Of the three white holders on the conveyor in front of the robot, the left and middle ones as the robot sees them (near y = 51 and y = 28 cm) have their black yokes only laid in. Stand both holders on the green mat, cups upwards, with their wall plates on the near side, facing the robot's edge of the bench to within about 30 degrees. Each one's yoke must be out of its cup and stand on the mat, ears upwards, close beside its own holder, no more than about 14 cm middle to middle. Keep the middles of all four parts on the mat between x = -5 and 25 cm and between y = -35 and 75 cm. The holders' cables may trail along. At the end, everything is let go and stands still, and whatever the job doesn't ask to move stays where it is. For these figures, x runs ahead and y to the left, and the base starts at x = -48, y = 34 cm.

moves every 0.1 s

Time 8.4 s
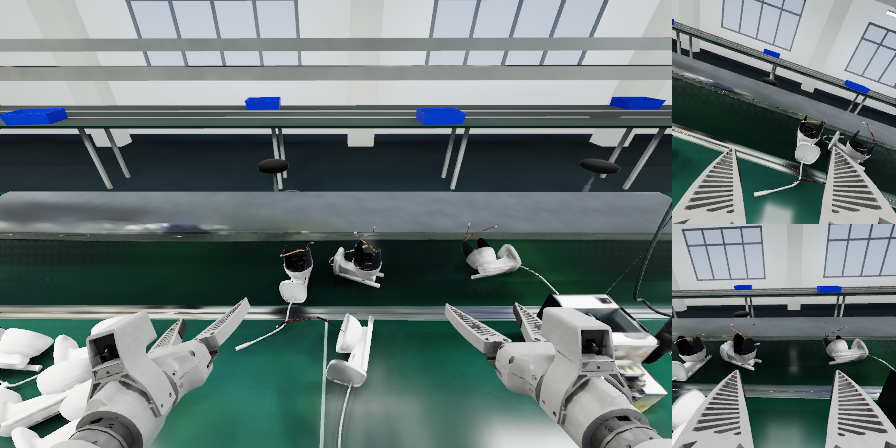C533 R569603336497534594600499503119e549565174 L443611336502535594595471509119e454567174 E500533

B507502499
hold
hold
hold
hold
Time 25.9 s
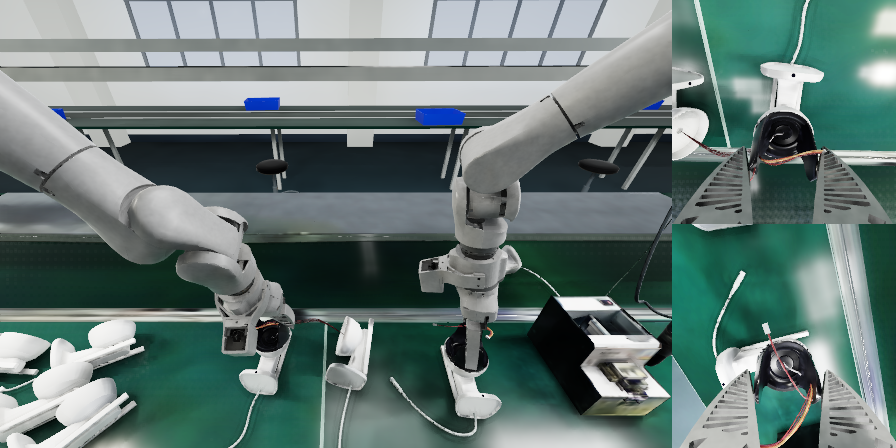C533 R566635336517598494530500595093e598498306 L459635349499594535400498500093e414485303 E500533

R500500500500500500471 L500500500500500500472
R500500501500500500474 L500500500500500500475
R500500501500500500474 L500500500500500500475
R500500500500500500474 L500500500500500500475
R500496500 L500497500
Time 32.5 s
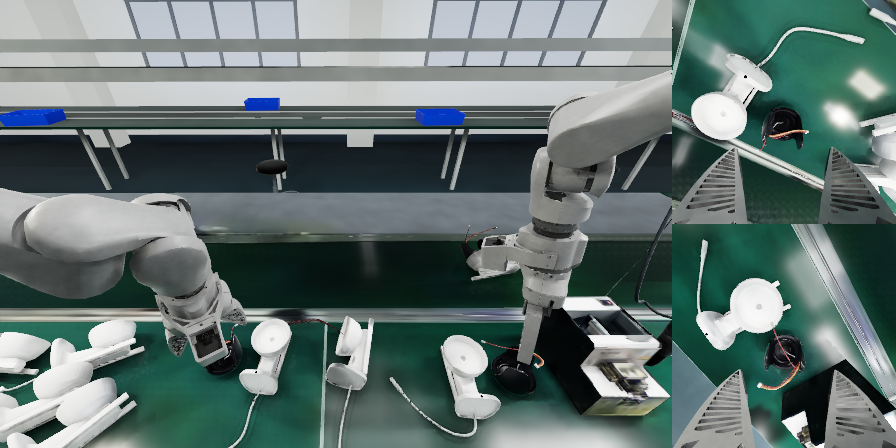C533 R593624337514599491553500585113e618499290 L434626337480594528416498447114e390497287 E500533

hold
hold
hold
hold
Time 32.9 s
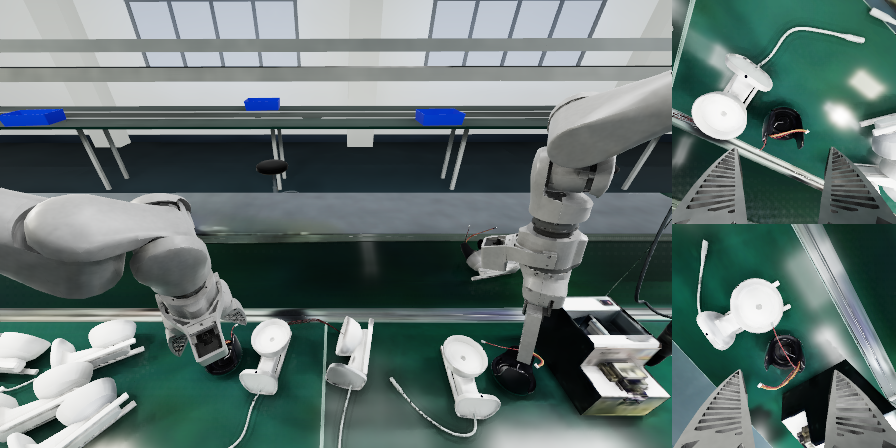C533 R593624337514599491553500585113e618499290 L434626338480594528415498447114e390496287 E500533

hold
hold
hold
hold
hold
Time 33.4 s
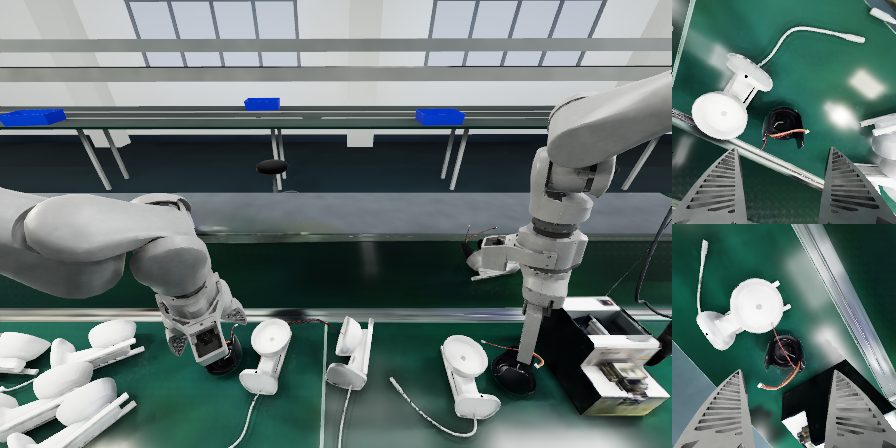C533 R593624337514599491553500585113e618499290 L434626338480594528415498447114e390496287 E500533

done
